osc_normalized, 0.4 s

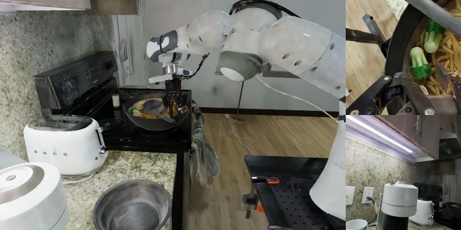R 496 -414 88, -8 40 -91, 79 -53 -30, 42. Camera 462 489 491, 4 -91 -41, -100 -5 0

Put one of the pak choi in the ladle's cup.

[0.002, 0.005, 0.000, 0.000, 0.000, 0.000, 0.05]
